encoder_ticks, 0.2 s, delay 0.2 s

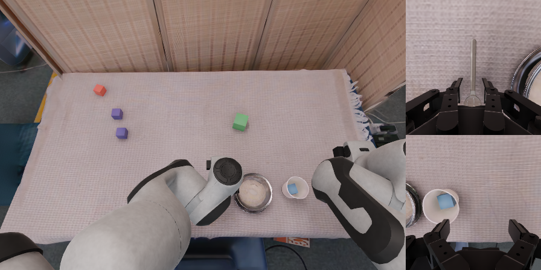R joints -35 -7 6 -150 0 144 -75, 380 -466 155, 2 -3 -100, 1 -100 3, 85. L joints -48 24 3 -132 -2 155 -90, 371 -121 25, 0 1 -100, 3 -100 -1, 28. Camera 245 -70 858, 39 1 -92, 3 -100 0
1646,1971,2118,346,2045,3692,1199,85,1503,2318,2080,552,2025,3809,1022,28

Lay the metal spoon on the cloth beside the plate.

1646,1971,2118,346,2045,3692,1199,85,1505,2174,2094,516,2036,3703,1030,32
